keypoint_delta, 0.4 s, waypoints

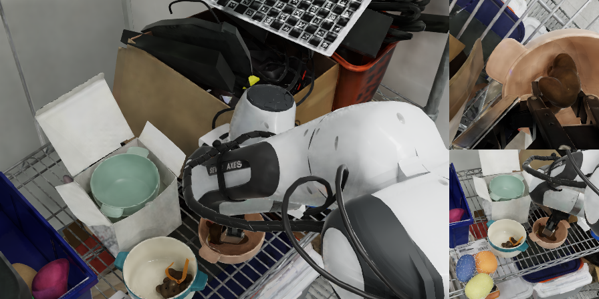R 4 996 672, -17 98 1, -6 0 -100, 35. Camera 1030, 0 76 65, 100 0 0

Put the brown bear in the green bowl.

R507465493498501462502501532
